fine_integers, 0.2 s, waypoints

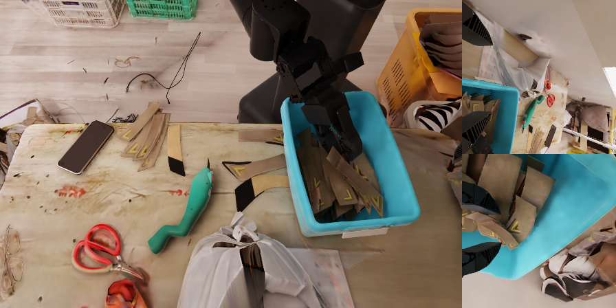R 224 265 142, 2 75 -66, 7 65 75, 45. L 267 435 319, 75 -32 -57, -41 -91 -2, 94. Camera 609 315 723, -30 -34 -89, -75 67 0
22402,26467,14160,-1085,-28503,-12993,4456,26693,43484,31919,25779,-5652,13542,9440

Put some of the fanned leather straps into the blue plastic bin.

22515,26382,14334,-1056,-28517,-13004,4510,26693,43484,31919,25779,-5652,13542,9440
